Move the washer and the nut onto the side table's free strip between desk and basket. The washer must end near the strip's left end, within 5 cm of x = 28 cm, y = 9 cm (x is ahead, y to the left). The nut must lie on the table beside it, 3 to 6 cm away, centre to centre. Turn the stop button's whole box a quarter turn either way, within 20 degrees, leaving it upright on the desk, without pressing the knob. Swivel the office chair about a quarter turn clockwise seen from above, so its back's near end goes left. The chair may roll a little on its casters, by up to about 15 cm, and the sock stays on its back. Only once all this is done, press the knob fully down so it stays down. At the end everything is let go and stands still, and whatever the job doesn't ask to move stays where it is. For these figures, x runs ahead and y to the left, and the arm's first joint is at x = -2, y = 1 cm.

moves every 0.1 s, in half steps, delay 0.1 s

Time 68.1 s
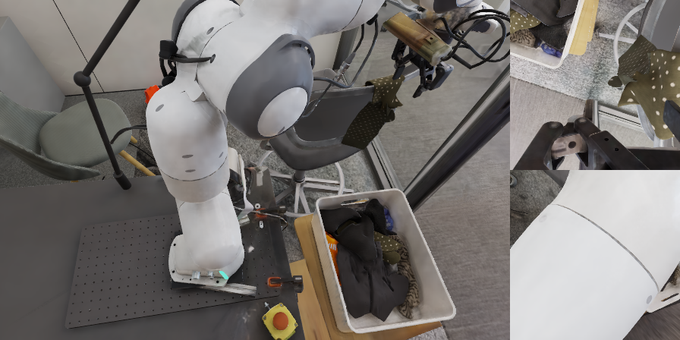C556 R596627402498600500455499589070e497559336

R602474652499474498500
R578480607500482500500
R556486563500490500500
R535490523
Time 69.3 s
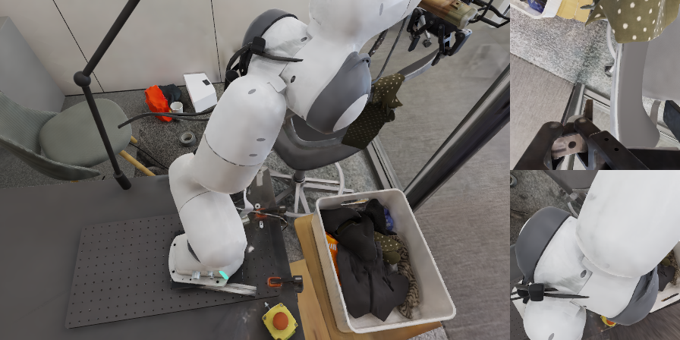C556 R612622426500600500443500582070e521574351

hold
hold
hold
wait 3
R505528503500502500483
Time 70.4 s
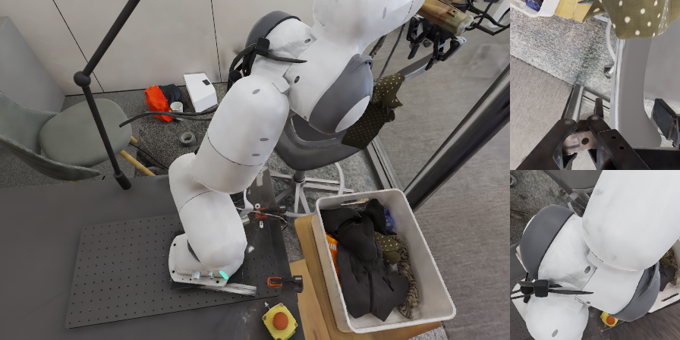C556 R613629428499600500442500582053e522575352

R505542496500504497460
R502516493502506496460
R502504493502506496460
R499504496503506497468
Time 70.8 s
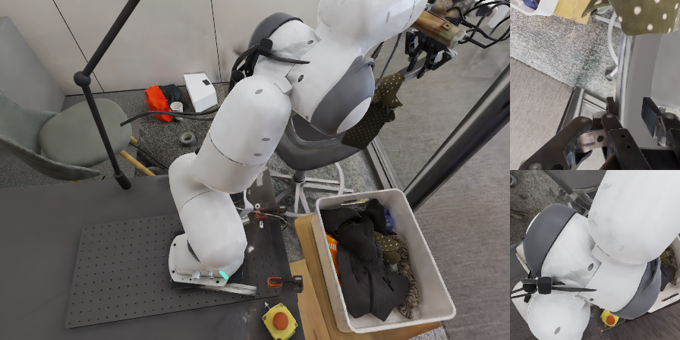C556 R614635428499600498442501582027e523576352

R494504502503504497477
R494504502503504497478
R494504502503504500478
R494504502
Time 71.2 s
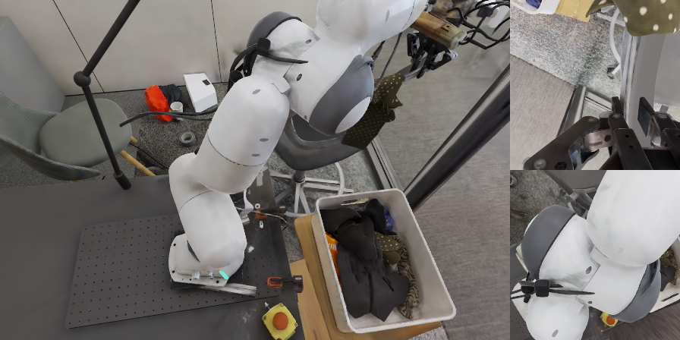C556 R614635427500600499442501582022e522575352

R494504502
R494504502
R494504502
R484504493503508503490
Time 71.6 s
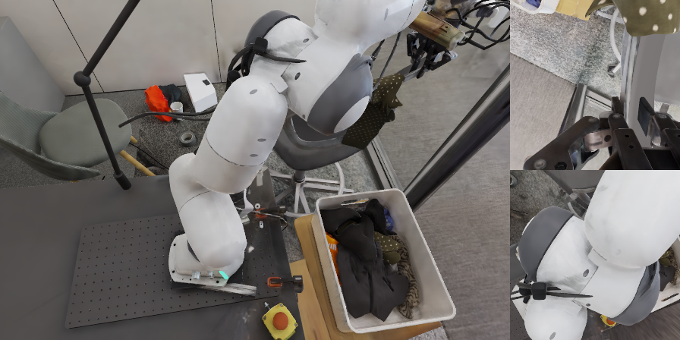C556 R614635427501600499443501582022e521574351

R472504482501514502490
R449504464501524502490
R429504450500532503490
R403504435498542501490
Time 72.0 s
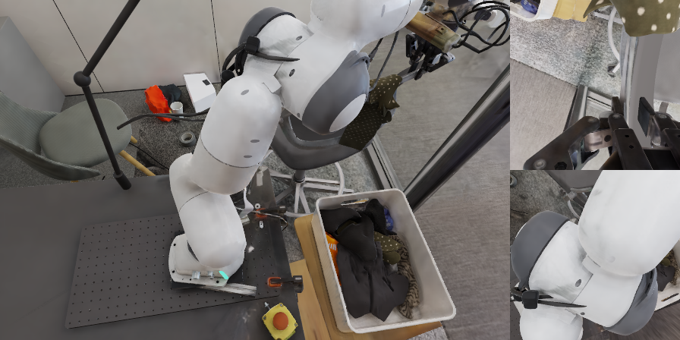C556 R612635425501600500449500586022e517571348

R383504426498550501490
R360504424497556505490
R346504426496560511490
R335504435496562517490
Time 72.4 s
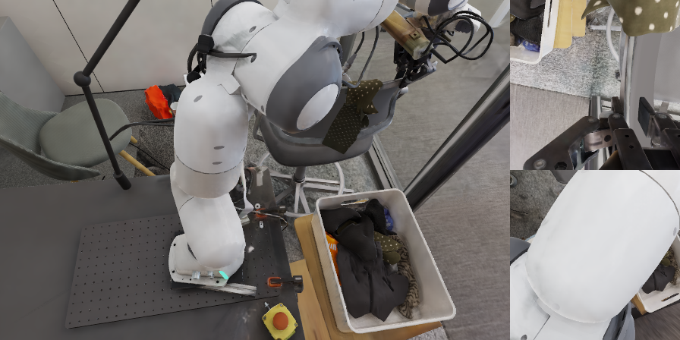C556 R600635417499600500467499595022e506563342

R330504445496560519490
R329504459497560524490
R328504470498558525490
R327504484498558525490
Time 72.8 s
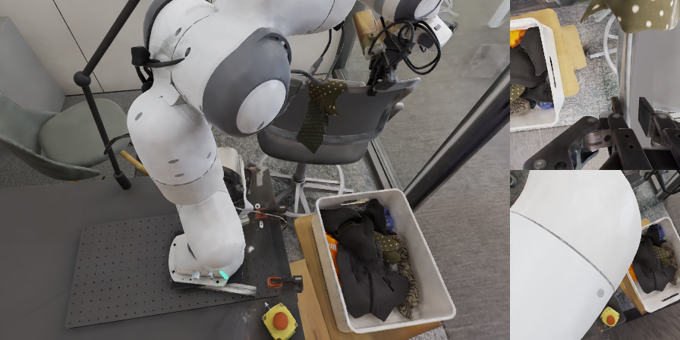C556 R576635409490599503504498600022e487557334

R327504494499558527490
R329504508501556526490
R330504518502556527490
R334506533505556525490
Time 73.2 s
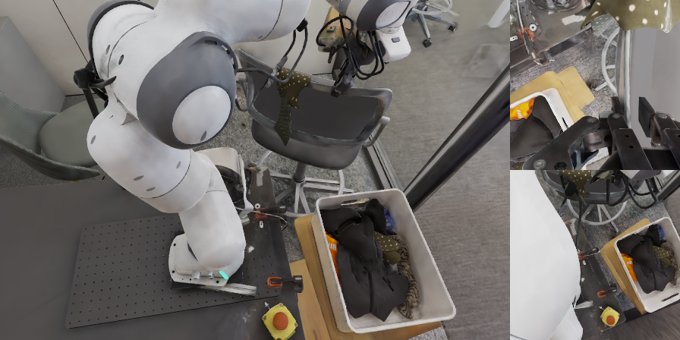C556 R555635408481598509531497595022e474556328

R339506542505556525490
R346506554507556520490
R356506562508556519490
R372506566507552515490
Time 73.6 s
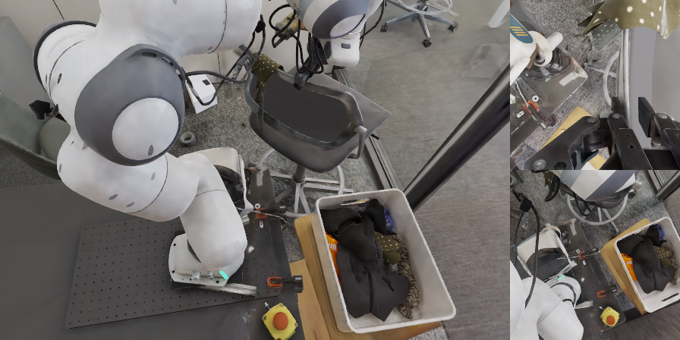C556 R529634417473593524562499578022e458558322

R385506566506548510490
R406508559502540506490
R419508553498534504490
R439508539495524504490
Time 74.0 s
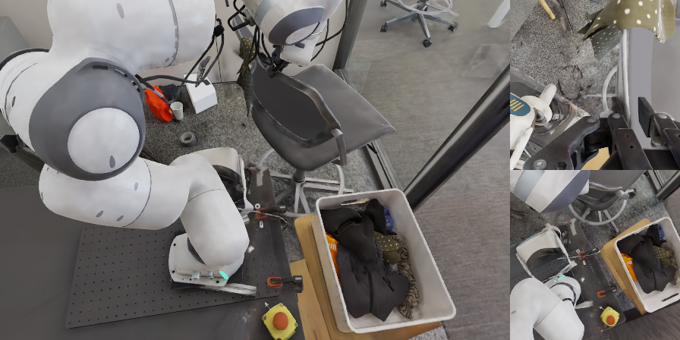C556 R514634428476590536581498558022e447562318

R451508528494516502490
R466508513493508504490
R476508502493502504490
R482508494493498504490
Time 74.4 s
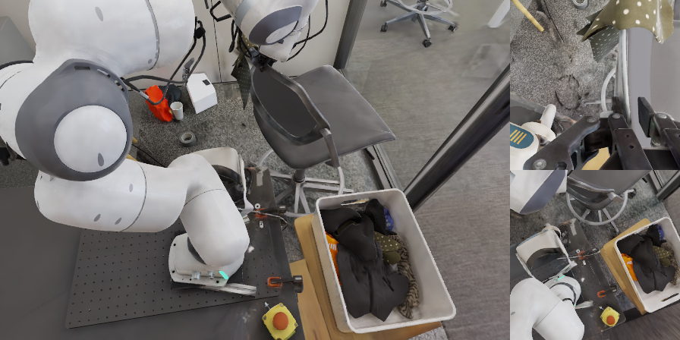C556 R508634434480590540587498549022e444563317

R484508493493496504490
R484508493491496502490
R484508493491496502490
R484508493491496502490
R484508493491496502490
R484508493491496502527
R484508493491496502527
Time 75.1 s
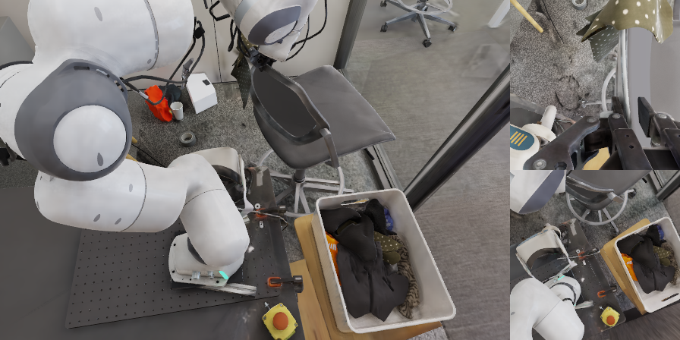C556 R508634434480590540587498548022e443563317

R484508493491496502527
R483502496494492500519
R486494502496490498511
R491488502497490497500
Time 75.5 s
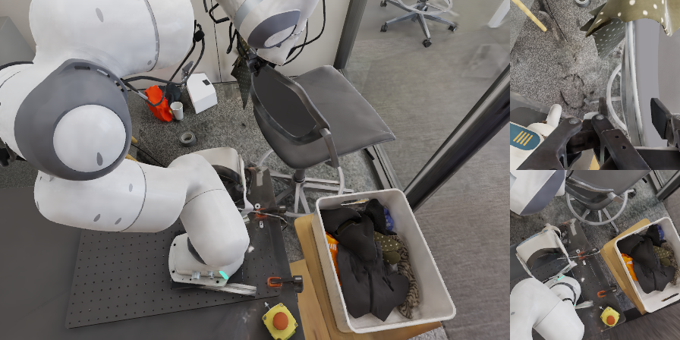C556 R507637433479590538588501547047e443563317

R494486502499492498500
R494486502499492498500
R494486502499492498500
R494486502499492498500
R495488504500494500500
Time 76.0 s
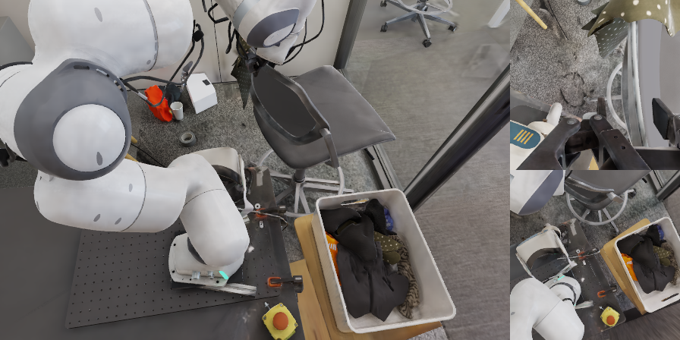C556 R507637433479591537588500548049e443563317

R498490504
R501496504
R509472495
R514448486
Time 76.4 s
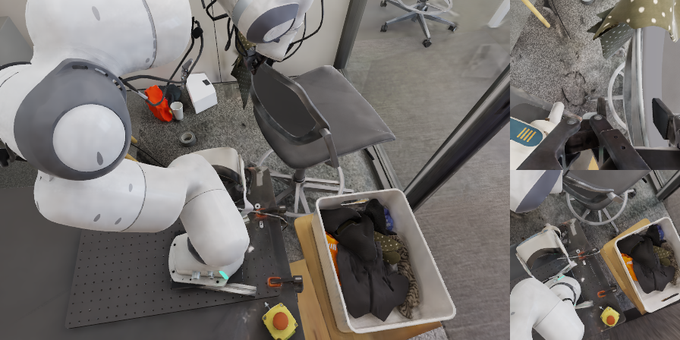C556 R505635433479591536586501550049e443564317

R524428469502498499500
R535420458502496499500
R552438422504488499500
R563462392504478499500
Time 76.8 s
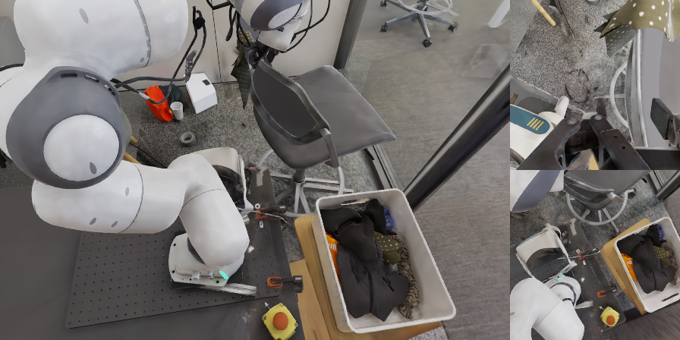C556 R506626428477591534585501553049e442564315

R574484364506468500492
R578498350506464500492
R575518347506458500494
R571534348504454502500
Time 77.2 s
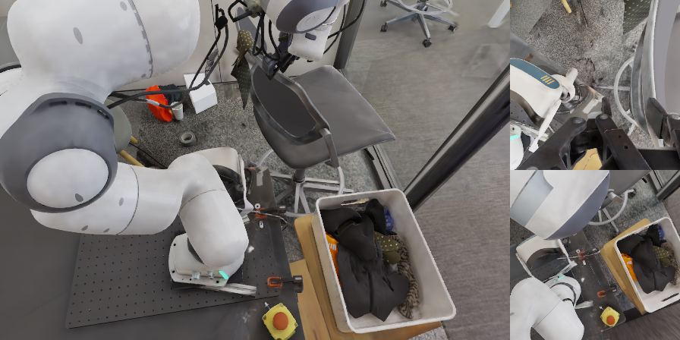C556 R516622408471591530574502567040e443564312

R558564362504448502500
R549586375505444503500
R537616398504442505500
R528638416504440505500
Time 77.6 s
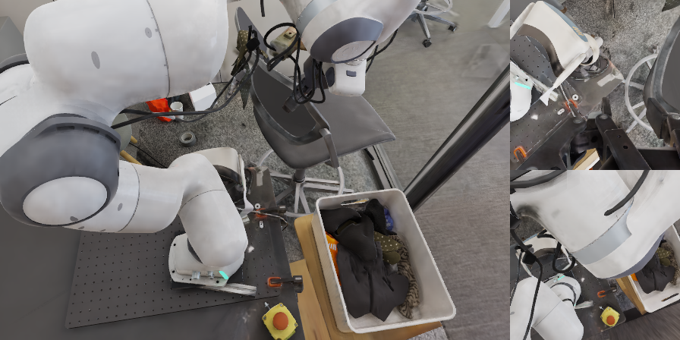C556 R523626388464590524557501582040e445564310

R519652429502440506500
R518660438504440505500
R516670447504440502500
R510680453504440502500
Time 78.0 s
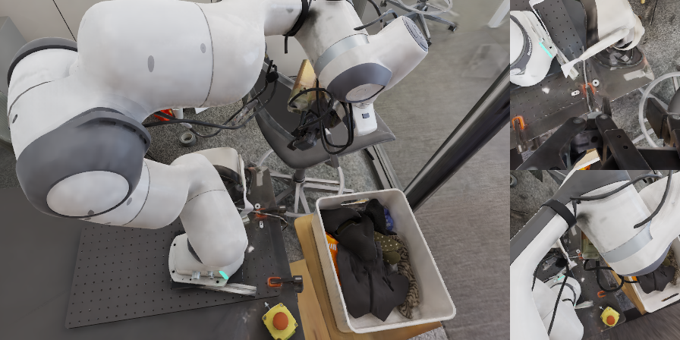C556 R525645374455589511529503596040e452561312

R499682467506446500500
R489680478504454499500
R479676494504462499500
R470672505503468497500
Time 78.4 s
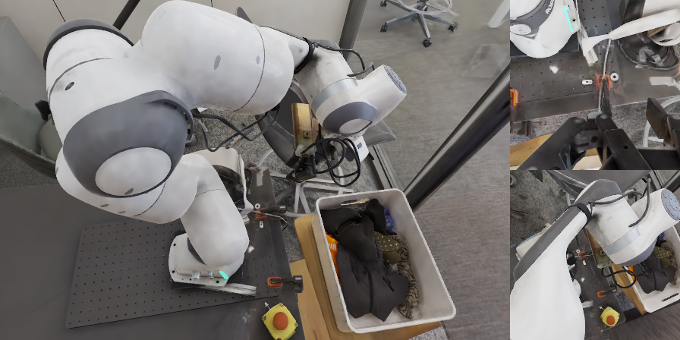C556 R524671367451587498499502600040e464557317

R463670513503474497500
R459668519500476497500
R456668522502480499500
R452668527504482499500
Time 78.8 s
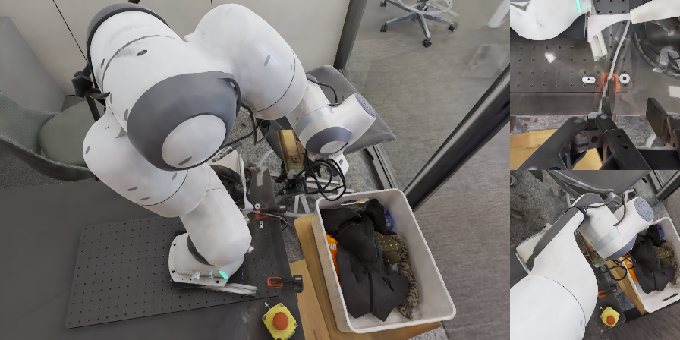C556 R519694368452587491484502599040e476556324

R467624523504488499500
R479582515503494500500
R495542512
R505520512505504496500
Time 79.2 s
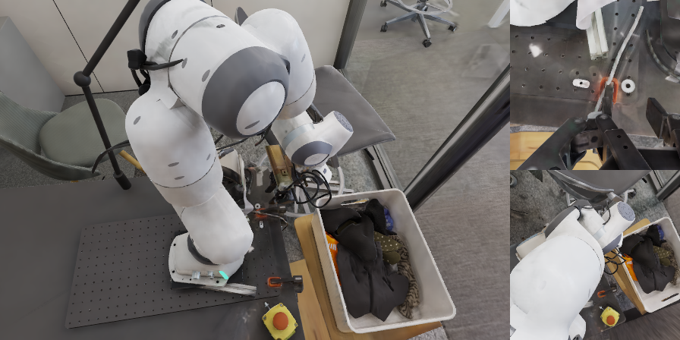C556 R513710369451586486476502597040e488557334

R510510515506504495500
R509510514506504495500
R503510510505504496500
R500508506
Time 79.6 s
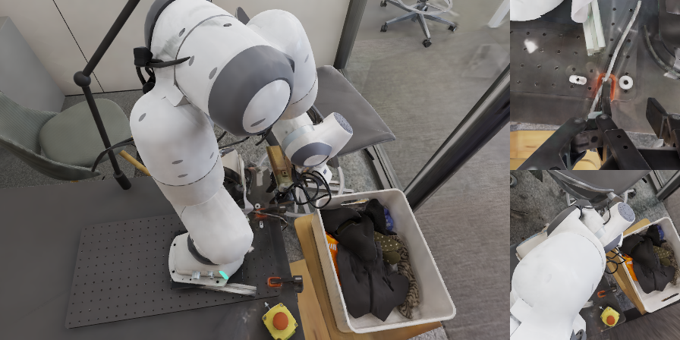C556 R514711371452587488477501597040e490558335

R497508500
R496506495
R496504495
R498502494
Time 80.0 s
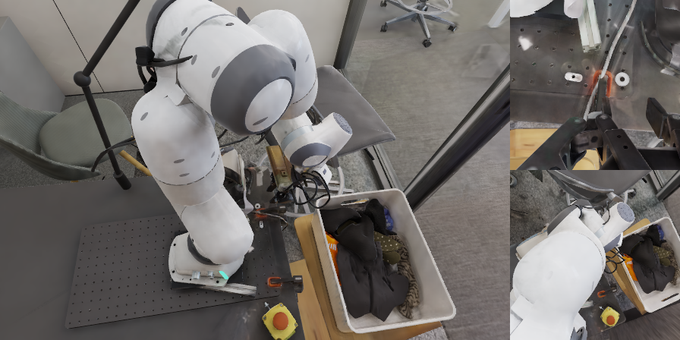C556 R514712371452587489478500598040e490558335

hold
hold
hold
hold
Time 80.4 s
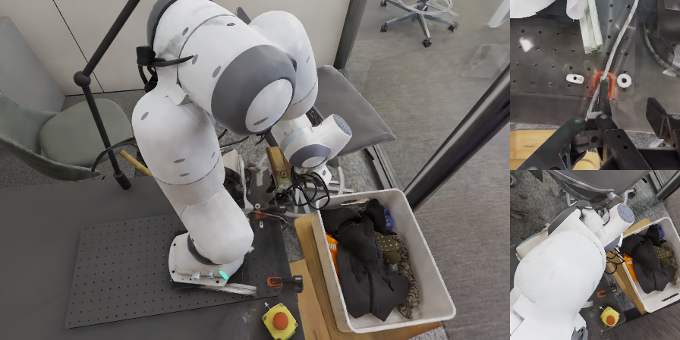C556 R514712371452587489478500598040e490558335

hold
R464518504501518502460
R430540507503536503460
R423556502501534502461
R432564497498522501471
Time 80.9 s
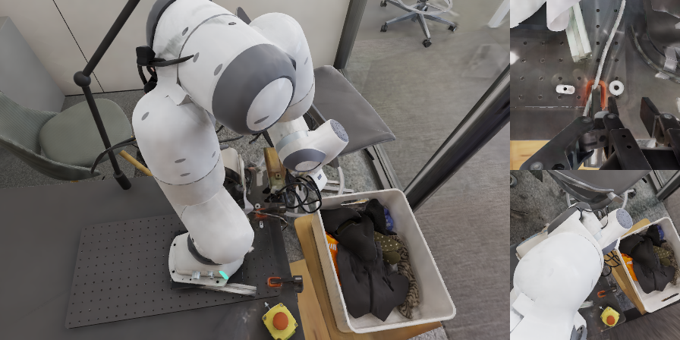C556 R509715372450587496489498599024e491558336

R459554495497508500480
R480546498498502501489
R493536501
R497528500
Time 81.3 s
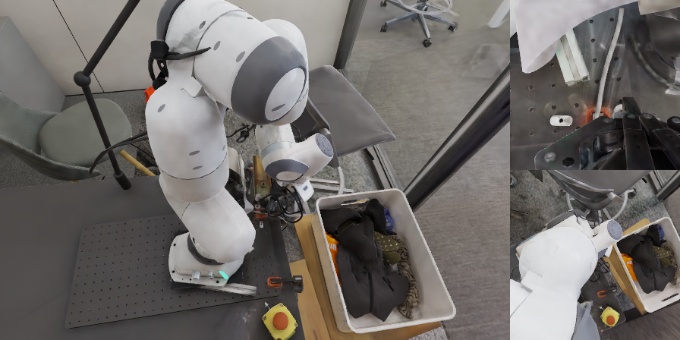C556 R502722371451587499495499600000e494559340

R500518503
R501512507
R503506510
R502504512
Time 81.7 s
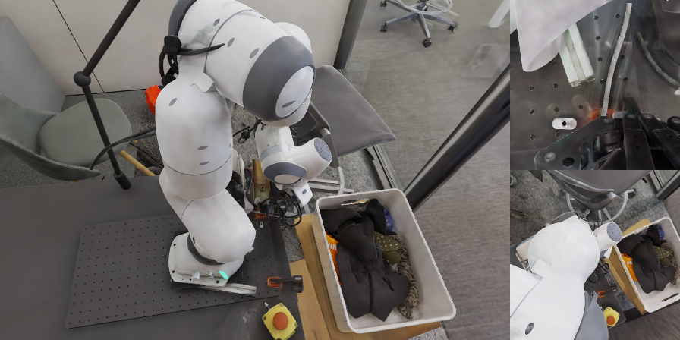C556 R502725370451587499495499600000e497560343

R502504512
R502504512
R502504509
R502502506
R503502503
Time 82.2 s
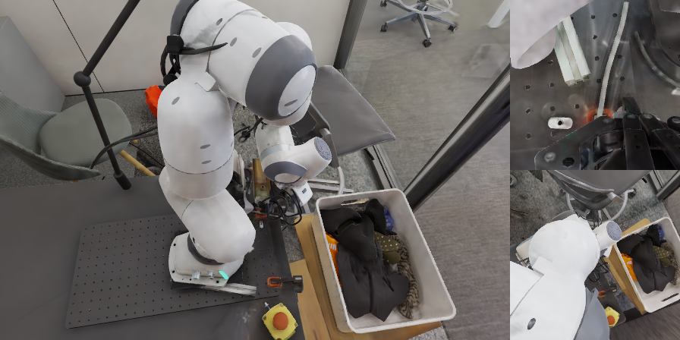C556 R502725371450587499495499600000e497561343

hold
hold
hold
hold
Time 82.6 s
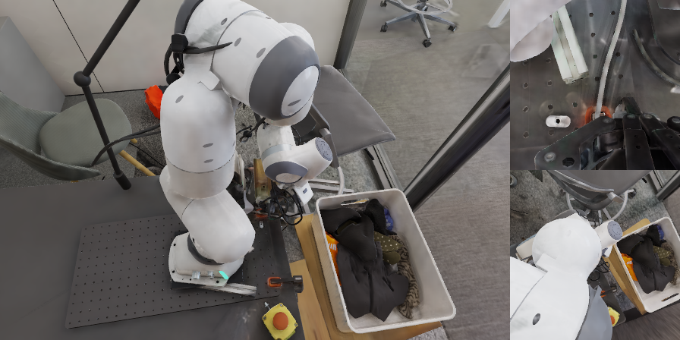C556 R502726371450587499495499600000e498561344

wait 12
R499500498
R499504498
R499508498
R499512498
R500516500
R500518500
R492516494
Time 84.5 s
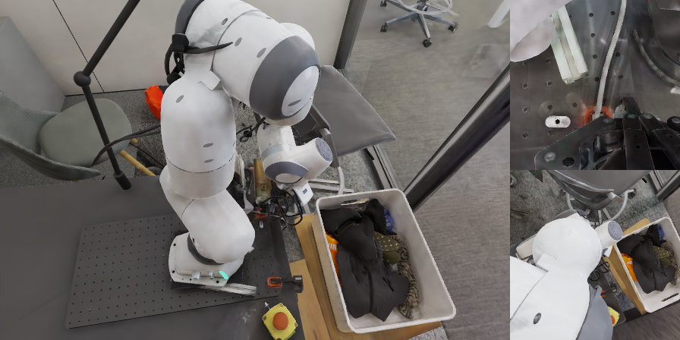C556 R502726371450586499495498600000e499561344

R484514490
R483514489
R481514487
R483514486
